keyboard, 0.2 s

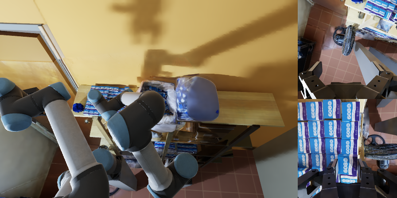R -298 1078 534, 1 99 15, -5 15 -99, 33. L -517 772 341, 0 100 3, 96 0 28, 85. Camera 1126, 0 86 51, 100 0 0

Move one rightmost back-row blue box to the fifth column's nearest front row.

R> a5 f12 x33
